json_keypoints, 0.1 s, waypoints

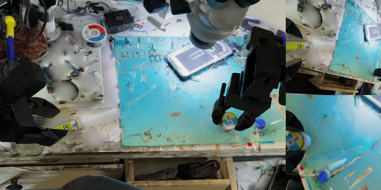R 530 -163 47, 1 2 -100, 1 -100 -2, 36. L 393 183 65, 45 -53 -72, -77 -63 -2, 43. Camera 0 10 872, 54 3 -84, 26 -96 14
{"right": {"points": [529.3, -165.3, 166.9, 529.7, -135.2, 47.4, 530.4, -191.5, 46.5]}, "left": {"points": [339.2, 246.1, 151.3, 368.6, 162.8, 64.1, 417.7, 202.9, 65.5]}}

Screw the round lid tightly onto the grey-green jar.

{"right": {"points": [531.0, -164.3, 160.7, 530.9, -153.5, 40.8, 531.0, -173.5, 40.7]}, "left": {"points": [342.3, 249.2, 146.7, 372.0, 168.7, 57.1, 419.5, 210.2, 57.8]}}
